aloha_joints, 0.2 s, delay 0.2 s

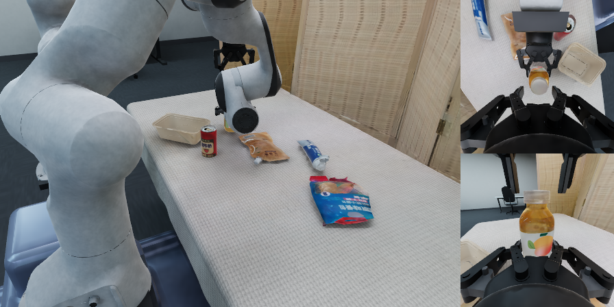R joints 25 41 17 -111 137 136 147, 488 289 86, 30 91 -28, 95 -32 -1, 59. L joints -4 -1 9 -135 1 134 68, 496 301 197, -1 1 -100, -95 31 1, 65. Camera 40 -707 526, 35 79 -50, 91 -40 0
[-0.062, -0.012, 0.155, -2.351, 0.018, 2.332, 1.182, 0.76, 0.433, 0.716, 0.289, -1.941, 2.393, 2.371, 2.562, 0.70]

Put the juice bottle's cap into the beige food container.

[-0.061, -0.006, 0.157, -2.370, 0.003, 2.360, 1.196, 0.29, 0.431, 0.753, 0.293, -1.906, 2.400, 2.351, 2.536, 0.23]
